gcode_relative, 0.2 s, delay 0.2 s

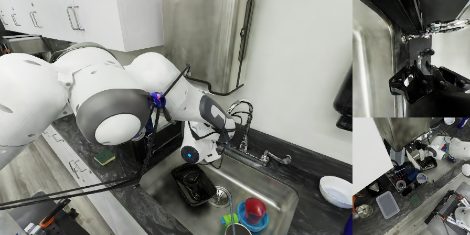R 784 -231 220, 94 6 -33, 33 -8 94, 37. Camera 67 -451 742, 72 46 -51, 52 -85 -3

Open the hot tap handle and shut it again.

G91 G1 X3.5 Y0.4 Z-0.7 A0.0 B0.0 C0.0 S36.7
